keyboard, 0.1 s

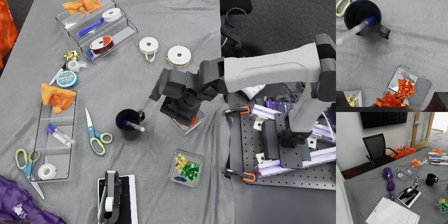R 59 735 353, -33 93 17, 38 -4 92, 46. Camera 886, 1 89 45, 100 -1 0

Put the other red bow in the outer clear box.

> w6 e3 x2
